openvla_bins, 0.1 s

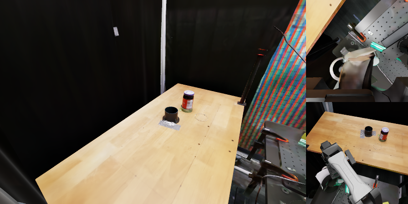R 515 146 282, -10 88 47, 98 1 19, 52. Camera 474, -1 -87 -49

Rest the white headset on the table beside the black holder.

128 128 128 128 128 129 37
